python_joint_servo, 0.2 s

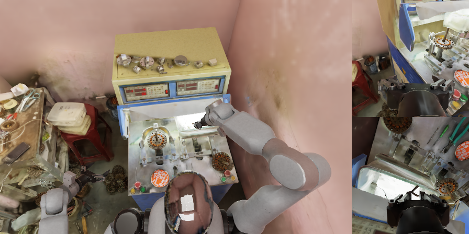R joints -75 -73 53 107 -33 37 10, 488 -63 285, 36 29 -89, -62 79 1, 22. L joints 138 -49 -111 -123 -58 30 46, 293 439 164, 73 -32 -60, -39 -92 2, 101. Camera -92 29 1226, 56 2 -83, 2 -100 -1
right.servo_j([-1.303, -1.282, 0.920, 1.875, -0.583, 0.638, 0.167])
right.gripper.move(0.022)
left.servo_j([2.407, -0.860, -1.935, -2.147, -1.005, 0.531, 0.805])
left.gripper.move(0.101)

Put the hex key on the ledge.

right.servo_j([-1.221, -1.285, 0.898, 1.967, -0.508, 0.629, 0.111])
right.gripper.move(0.000)
